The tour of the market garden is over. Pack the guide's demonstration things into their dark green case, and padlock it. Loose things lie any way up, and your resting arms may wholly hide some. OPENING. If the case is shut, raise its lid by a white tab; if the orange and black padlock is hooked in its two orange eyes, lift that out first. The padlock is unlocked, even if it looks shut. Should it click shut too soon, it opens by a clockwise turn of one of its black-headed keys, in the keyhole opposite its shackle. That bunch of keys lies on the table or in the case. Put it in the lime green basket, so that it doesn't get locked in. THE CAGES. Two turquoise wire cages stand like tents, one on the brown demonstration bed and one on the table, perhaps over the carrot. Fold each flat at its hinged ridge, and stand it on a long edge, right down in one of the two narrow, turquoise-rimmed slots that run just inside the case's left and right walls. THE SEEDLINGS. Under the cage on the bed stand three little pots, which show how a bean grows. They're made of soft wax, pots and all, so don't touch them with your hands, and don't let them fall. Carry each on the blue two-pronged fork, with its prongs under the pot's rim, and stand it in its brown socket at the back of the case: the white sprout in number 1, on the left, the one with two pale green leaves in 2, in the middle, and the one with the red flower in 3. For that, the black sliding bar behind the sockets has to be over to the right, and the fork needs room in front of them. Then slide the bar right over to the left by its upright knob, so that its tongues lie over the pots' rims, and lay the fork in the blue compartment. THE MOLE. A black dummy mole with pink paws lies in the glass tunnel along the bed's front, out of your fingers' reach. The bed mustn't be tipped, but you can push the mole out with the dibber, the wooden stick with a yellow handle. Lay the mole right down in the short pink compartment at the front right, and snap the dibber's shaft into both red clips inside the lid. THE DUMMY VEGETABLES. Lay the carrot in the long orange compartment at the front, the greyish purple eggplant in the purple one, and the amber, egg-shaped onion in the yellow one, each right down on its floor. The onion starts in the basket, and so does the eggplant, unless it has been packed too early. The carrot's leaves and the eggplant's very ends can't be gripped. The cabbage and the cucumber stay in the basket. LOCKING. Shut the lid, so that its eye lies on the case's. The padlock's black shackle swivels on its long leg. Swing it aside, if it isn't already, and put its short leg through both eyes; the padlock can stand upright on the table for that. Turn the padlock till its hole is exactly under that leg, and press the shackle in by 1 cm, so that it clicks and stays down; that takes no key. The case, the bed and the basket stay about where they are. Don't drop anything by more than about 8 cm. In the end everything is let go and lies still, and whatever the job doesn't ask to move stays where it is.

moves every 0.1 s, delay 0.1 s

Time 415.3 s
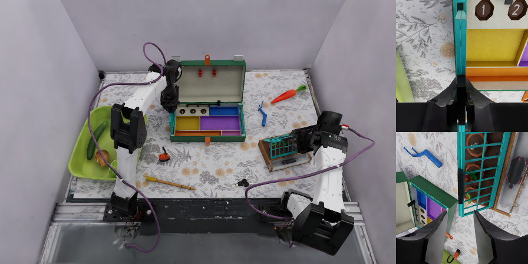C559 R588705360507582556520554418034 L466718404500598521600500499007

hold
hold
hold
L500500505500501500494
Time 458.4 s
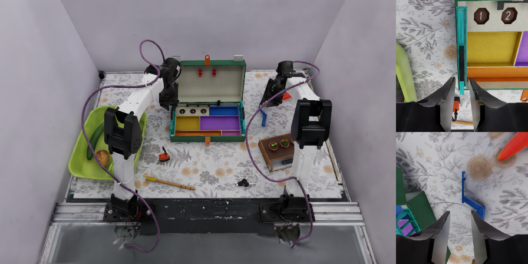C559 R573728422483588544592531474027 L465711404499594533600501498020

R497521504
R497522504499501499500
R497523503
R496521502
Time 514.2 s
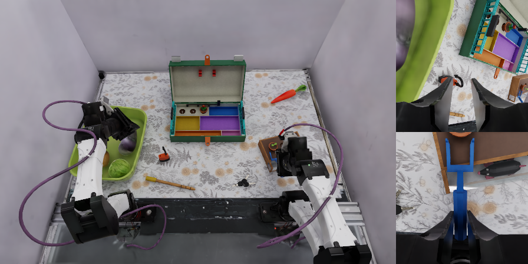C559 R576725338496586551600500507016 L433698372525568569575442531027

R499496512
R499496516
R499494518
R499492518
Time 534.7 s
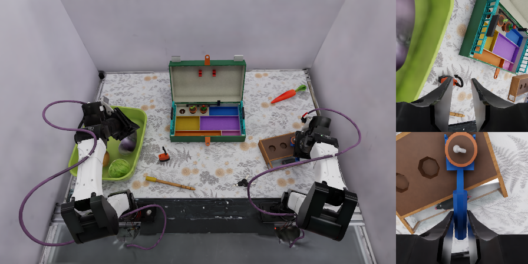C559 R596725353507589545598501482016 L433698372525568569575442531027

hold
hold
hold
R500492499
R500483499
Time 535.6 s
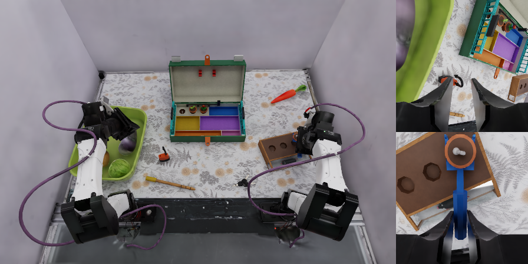C559 R596719355509588547598500481016 L433698372525568569575442531027

R464489485499494500490
R462490485499495501490
R464492484499497501490
R461493484499496500490
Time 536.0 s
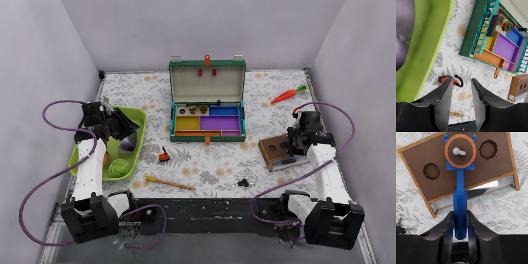C559 R586716353505588548599500490016 L433698372525568569575442531027

R459493484499496500490
R461492485500497500490
R463492487500498500490
R463493489500499500490
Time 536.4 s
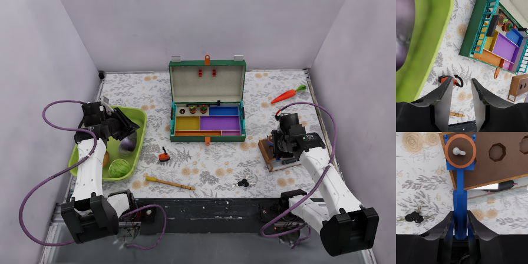C559 R570714349498588548600501502016 L433698372525568569575442531027

R463493492500499500490
R463494494500499499490
R464497500500500499490
R464498505500500498490
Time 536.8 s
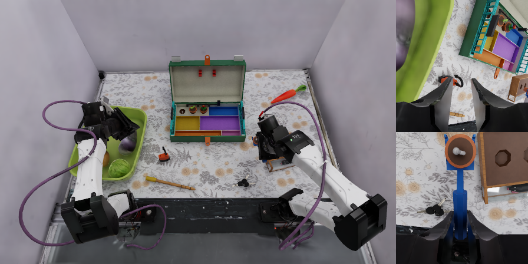C559 R555711347493588548599502511016 L433698372525568569575442531027

R464498509501500498490
R462498514502499499490
R461497518503499500490
R461497521504499501490
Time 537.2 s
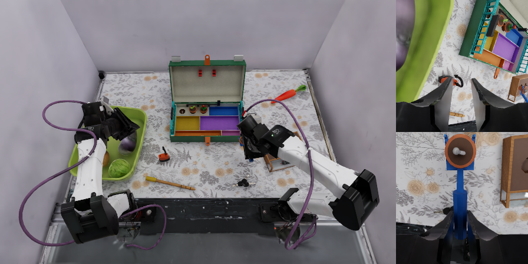C559 R543711348493589545599500516016 L433698372525568569575442531027

R460497522504498501490
R458497522504497501490
R459497521504496500490
R458497521504496500490
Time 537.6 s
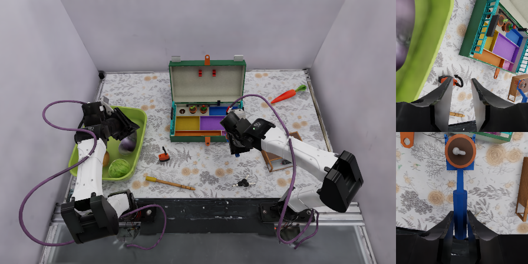C559 R529711354490588546598500520016 L433698372525568569575442531027

R459498521504496500490
R460498520504496500490
R460499521503496500490
R460499521503496500490
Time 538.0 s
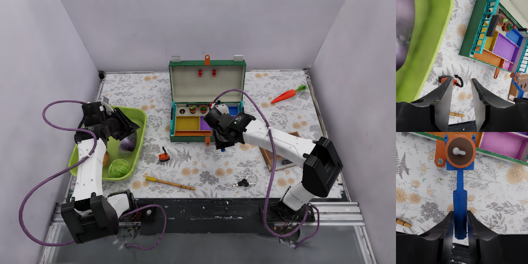C559 R516711359487588546597501526016 L433698372525568569575442531027

R460499521503495500490
R462501524503495499490
R465502527503495499490
R467503529502496498490
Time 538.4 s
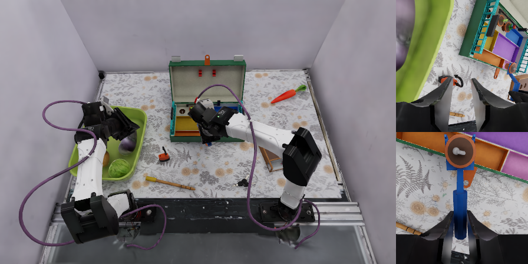C559 R502711366484587547596502529016 L433698372525568569575442531027

R472505533502496498490
R477507536501497498490
R483509536500497497490
R486510537499498497490
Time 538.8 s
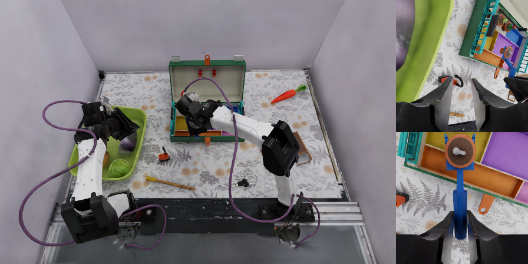C559 R491712375482586549595502532016 L433698372525568569575442531027

R489511540499499497490
R491512540499499497490
R493512535498498496490
R495511530498498496490
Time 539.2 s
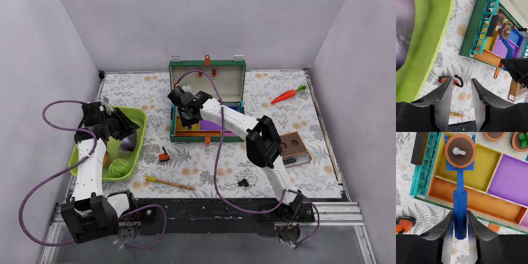C559 R484715387481585550595502532016 L433698372525568569575442531027

R501508519497498496490
R504510515497498496490
R506510513497498496490
R505510513497499497490
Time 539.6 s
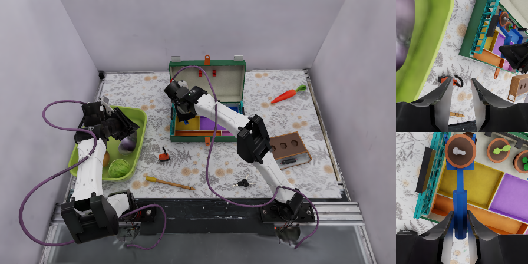C559 R480717395482585550595502532016 L433698372525568569575442531027

R507514511497499497490
R509515508497499496490
R510514507497499496490
R509513507498499497490
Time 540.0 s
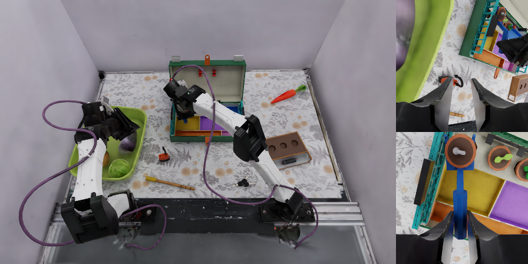C559 R479720398482585549595501533016 L433698372525568569575442531027

R508513508498499498490
R509512508
R508513509
R507513508
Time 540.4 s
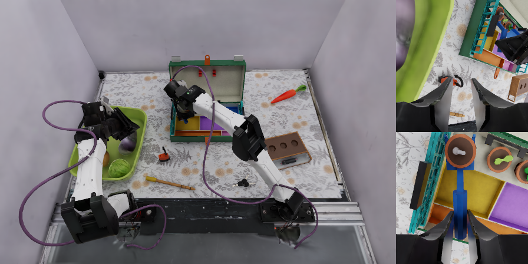C559 R479721399482586548594501533016 L433698372525568569575442531027

R507512507
R506511505
R506508505
R506507505
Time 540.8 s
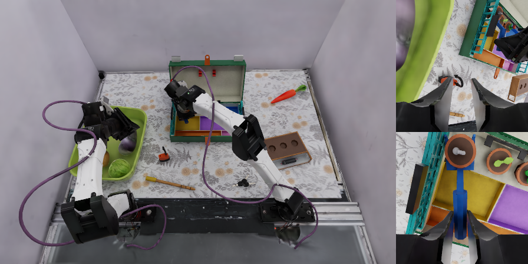C559 R479723400483586548594501533016 L433698372525568569575442531027

R505508503
R503507500
R501505498
R500502497
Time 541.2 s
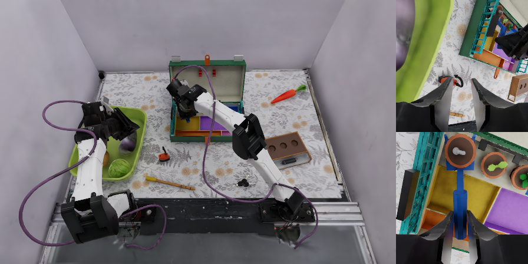C559 R481724402483586547594500533016 L433698372525568569575442531027

R499500497
R499499498
R499497499
R498496499
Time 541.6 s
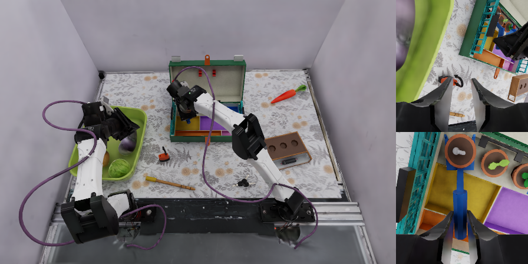C559 R481725401484587547594500533016 L433698372525568569575442531027

R498496499
R498496499
R499496500
R499496500
R500496500
R499498501499500500490
R498500503497500500490
R498500503497500499490
R499504501496500499490
R505509496495500497490
R506510495495500497490
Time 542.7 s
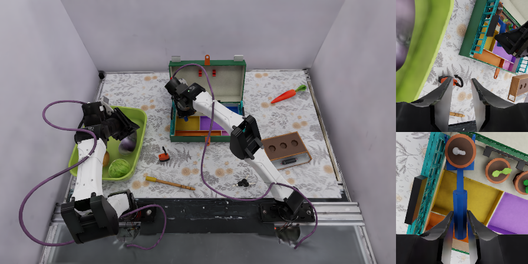C559 R479724403482587547594501534016 L433698372525568569575442531027

R504510498496500497490
R503511500497500498490
R503513501497500498490
R505514499496500498490
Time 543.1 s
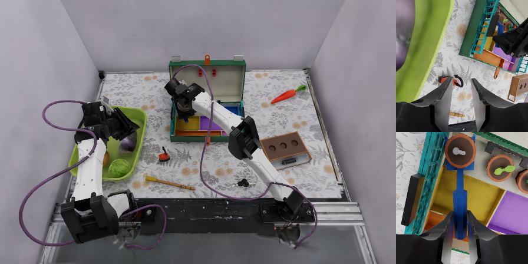C559 R479725402483588545594501534016 L433698372525568569575442531027

R505515500496501498490
R505517500496501498490
R505517500496501498490
R505517500496500497490
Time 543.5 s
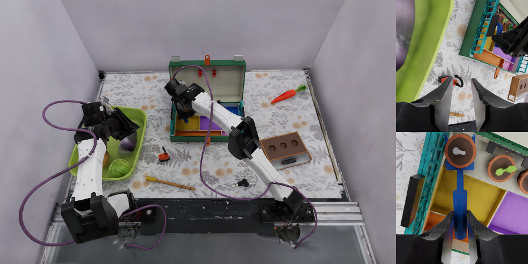C559 R479725402483588544594501534016 L433698372525568569575442531027

R505517500496500497490
R505517499496500497490
R507517498496501497490
R507516497496501497490
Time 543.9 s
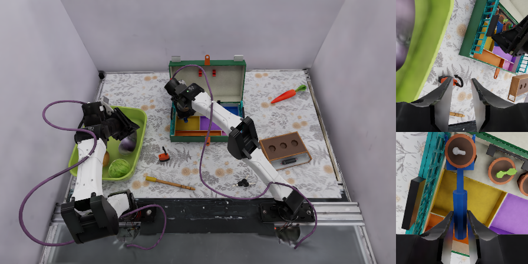C559 R478726403482588545594502534016 L433698372525568569575442531027

R507516497496500497490
R507516497496500497490
R506513497497500497490
R505509498498501498490
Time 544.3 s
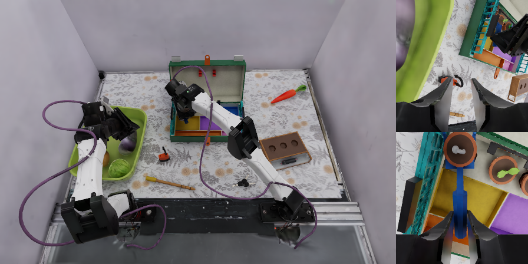C559 R479728402483589543594502534016 L433698372525568569575442531027

R503505498
R503503499
R502500499
R502498500
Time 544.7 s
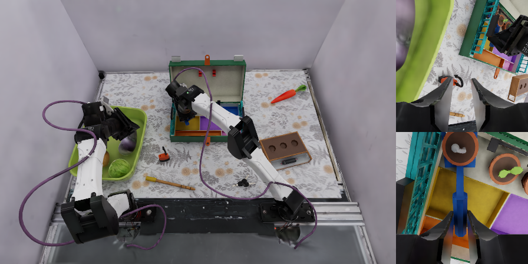C559 R479730402484589542594501534016 L433698372525568569575442531027

R502498500
R502498500
R502498500
R502498500
R501498500
R501497500
R501497500
R500497501
R503496500
R506495499
R506495498
R505489499
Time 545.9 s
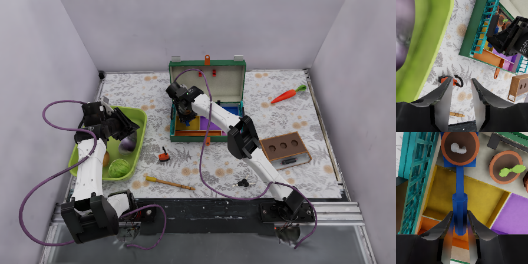C559 R481734401487591539594499534016 L433698372525568569575442531027

R497474506505500505490
R497470505506500505490
R496467503506499506490
R497465501506499506490
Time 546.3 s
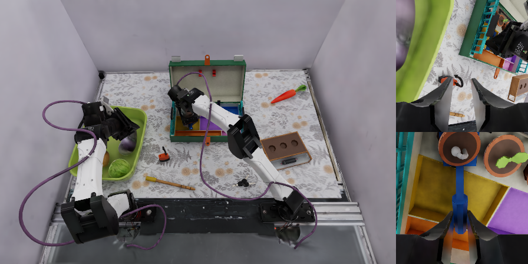C559 R484736399489592537594498534016 L433698372525568569575442531027

R497464500506499505490
R496463501505499505490
R495463494505500505490
R494461486504500504490
